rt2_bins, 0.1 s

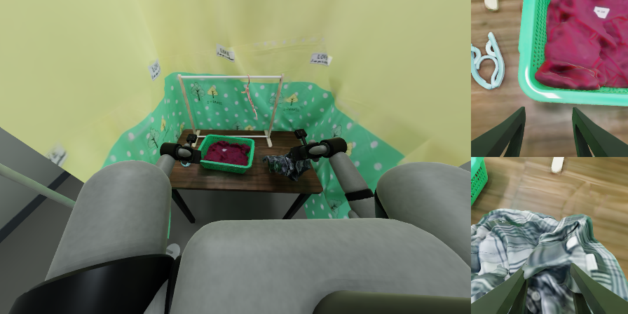R 550 -253 198, 63 11 -76, 21 -98 3, 39. L 569 269 160, 61 -9 -79, -16 -99 0, 44. Base. Camera 63 58 688, 69 -1 -72, -1 -100 0

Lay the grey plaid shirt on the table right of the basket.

0 135 126 126 129 130 127 255 128 128 128 128 128 128 127 128 128 128
